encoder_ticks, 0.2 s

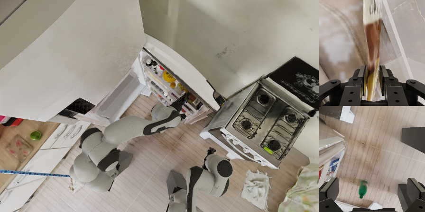R joints 1 -41 1 -153 1 114 46, 337 -293 315, 3 1 -100, -100 0 -3, 85. L joints -5 26 -25 -107 156 151 -82, 685 -56 261, 91 -32 -27, -11 45 -89, 18. Camera 339 8 1475, 17 7 -98, 36 -93 0
2060,1581,2054,310,2061,3339,2570,85,1992,2348,1759,830,3821,3765,1112,18

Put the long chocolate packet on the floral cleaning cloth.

2060,1581,2054,310,2061,3339,2570,85,1992,2341,1759,821,3821,3762,1110,18
